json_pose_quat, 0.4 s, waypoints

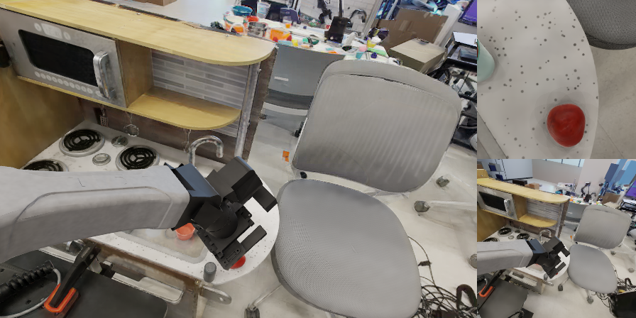R 486 -314 114, 40 -26 -88, -54 -84 0, 74. Camera 216 -368 636, 72 14 -68, 31 -94 14
{"arm": {"position": [0.486, -0.314, 0.114], "rotation": [0.070, 0.930, -0.274, 0.234], "gripper": 0.074}}

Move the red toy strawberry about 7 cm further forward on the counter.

{"arm": {"position": [0.520, -0.351, 0.049], "rotation": [0.090, 0.910, -0.278, 0.294]}}
